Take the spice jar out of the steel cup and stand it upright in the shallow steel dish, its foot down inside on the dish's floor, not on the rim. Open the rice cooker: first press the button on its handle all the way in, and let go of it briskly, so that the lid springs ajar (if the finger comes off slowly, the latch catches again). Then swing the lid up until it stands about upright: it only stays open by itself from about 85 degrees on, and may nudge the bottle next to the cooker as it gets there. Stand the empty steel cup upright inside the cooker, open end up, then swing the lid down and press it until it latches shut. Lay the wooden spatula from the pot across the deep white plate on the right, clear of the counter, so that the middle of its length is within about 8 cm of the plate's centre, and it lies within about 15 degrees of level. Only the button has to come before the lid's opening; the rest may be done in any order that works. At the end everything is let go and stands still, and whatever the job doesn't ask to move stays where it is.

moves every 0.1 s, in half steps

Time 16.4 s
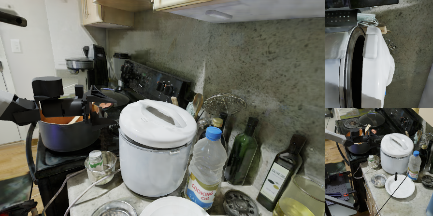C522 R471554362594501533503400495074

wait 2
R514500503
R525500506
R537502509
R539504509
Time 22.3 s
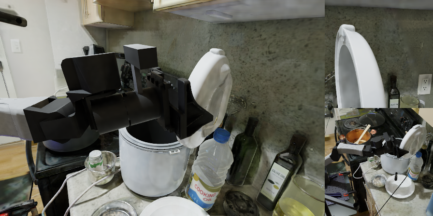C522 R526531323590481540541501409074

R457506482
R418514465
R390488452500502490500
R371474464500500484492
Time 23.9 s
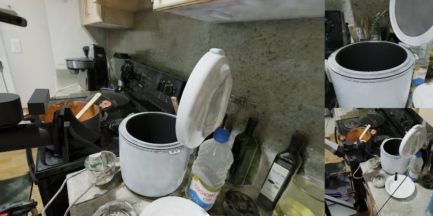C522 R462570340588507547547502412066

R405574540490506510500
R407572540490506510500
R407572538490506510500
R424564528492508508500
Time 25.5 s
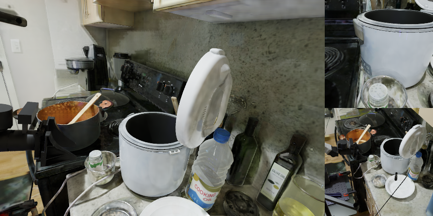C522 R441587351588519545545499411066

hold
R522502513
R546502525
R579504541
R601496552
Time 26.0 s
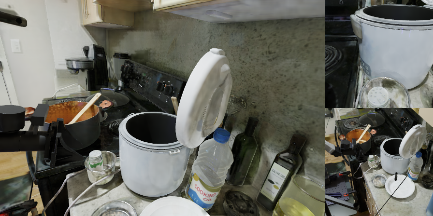C522 R447590354587521544545499411066

R586502545
R562512533503498495500
R531532515
R518542510
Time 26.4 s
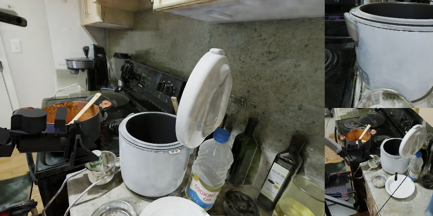C522 R455594358587521544545499411066

R513526507
R507514504
R506506501
R506504501
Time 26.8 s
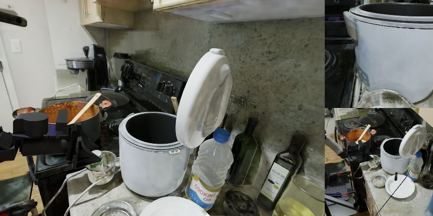C522 R456595359588518545545499411066

R501510502
R500512502
R500508502
R500504500
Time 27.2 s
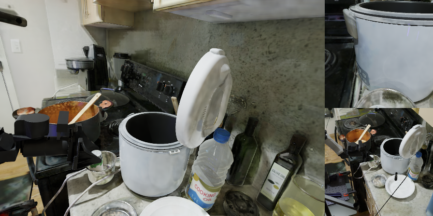C522 R456596359587518545546499411066

hold
hold
R500502500500500502460
R500502500500500502460
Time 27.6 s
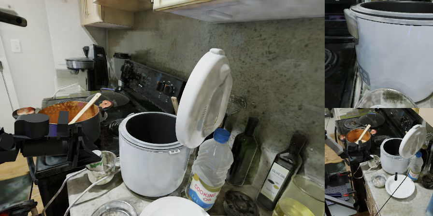C522 R456596359587518545546500411044

R500502500500500502474
R500502500500500500491
R500502498500502500492
R500502498500502500492
R508478500
R514454503
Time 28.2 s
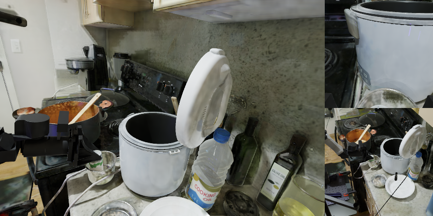C522 R457596360587519545546500411035

R518414502
R516374500
R513336495504500493490
R512320493504500491490
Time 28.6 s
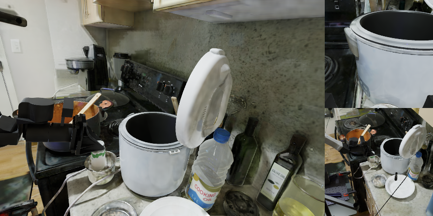C522 R459582360587521545546500411035

R516338473504504493490
R518366457500508498490
R531424419498518501490
R544466391497526503490
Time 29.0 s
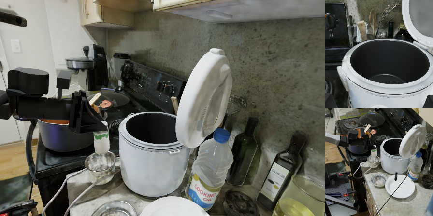C522 R465564353590519540541500409035

R554490373498530501490
R561490370499532498490
R569484378499532494490
R572480383500530492490
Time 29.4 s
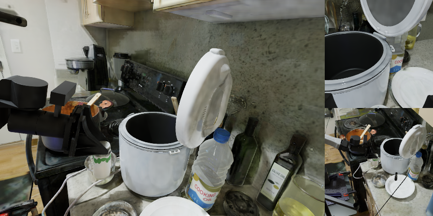C522 R474568331594524522523500403035

R569494389500530490490
R566510392501528488490
R550544425499520485490
R539568454500514482490
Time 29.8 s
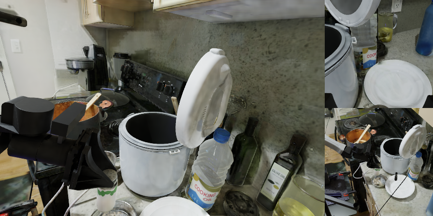C522 R482578315596527509510500400035

R523576481501506480490
R514578493500504482490
R515542497501502478490
R518502500502502474490
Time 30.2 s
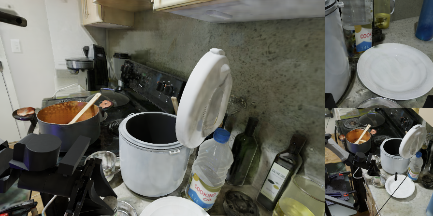C522 R483596314596528508508500400035

R515494497501502478490
R511506498500502484490
R507506497501502488490
R500506498500502492490
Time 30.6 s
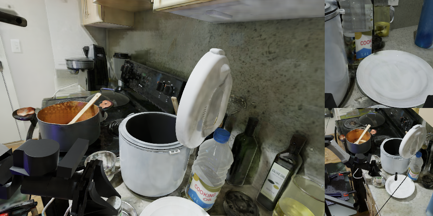C522 R485596314598520508508500400035

R497506497
R497506497
R497506497
R497506497
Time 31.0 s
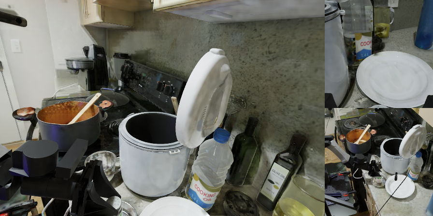C522 R485596314598519508508500400035

R497506497
R497506495
R499506496
R499506498
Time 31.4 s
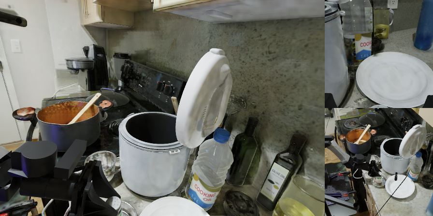C522 R485596314598518508508500400035

R498506500
R498506500
R499506498
R499506498
R498506500
R498506500
R498504500
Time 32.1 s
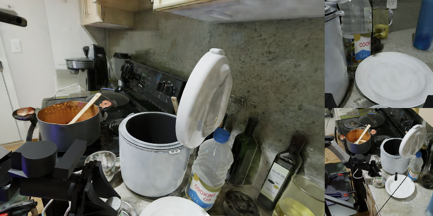C522 R485596314598518507507500400035

R498506500500500502530
R498504500500500502530
R498504501500498502523
R501496502
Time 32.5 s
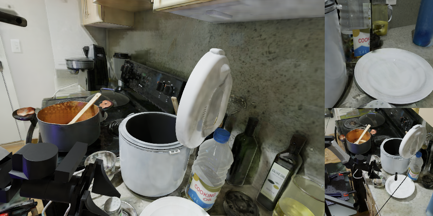C522 R484599313598520506507500400064

R503488503
R503488505
R503488505
R487472501
R473458500
R445430498
R425400497
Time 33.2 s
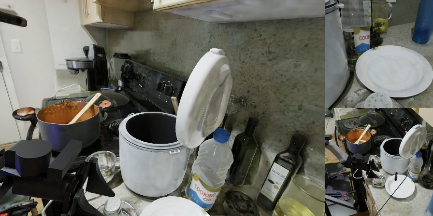C522 R479596313597522506507500400064

R411396521500494502470
R408414544497486512470
R411466576493478529483
R412518599489472547505
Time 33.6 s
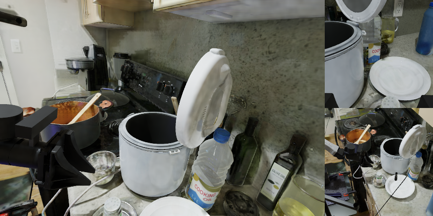C522 R466579321596523513514499401034

R416548608487470557500
R418544604487470557500
R428524582488476544500
R440510562492480535500
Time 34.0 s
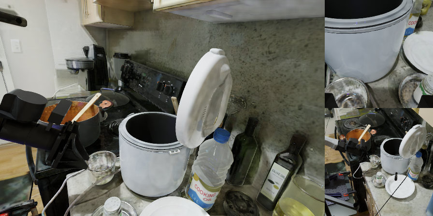C522 R455586338584548527531499405034

R462502530495490521500
R479496512497496512500
R491492502
R498484501
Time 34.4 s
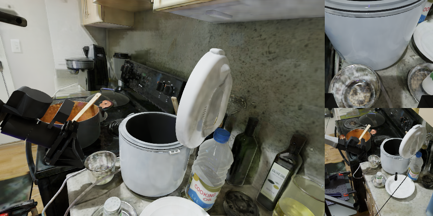C522 R451589340578556528534499406034

R504478501
R506476501
R507476504
R505480503
